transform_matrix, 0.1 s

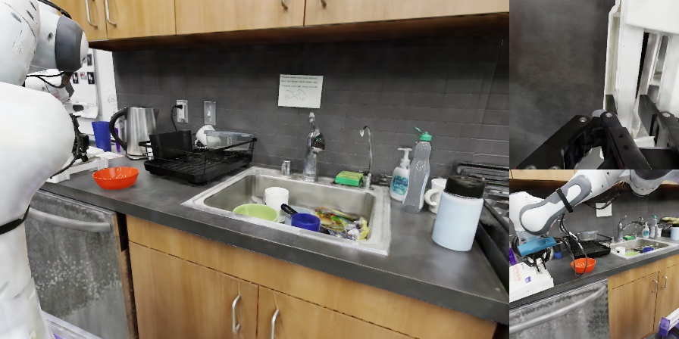R 567 532 59, 21 -10 -97, -3 99 -11, 29. Camera -151 -413 320, 91 32 -27, 34 -94 3
matrix: -0.977 -0.031 0.210 0.567 -0.054 0.993 -0.104 0.532 -0.205 -0.113 -0.972 0.059; gripper: 0.029

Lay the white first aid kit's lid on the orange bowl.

matrix: -0.978 -0.044 0.203 0.565 -0.064 0.993 -0.095 0.529 -0.198 -0.106 -0.975 0.060
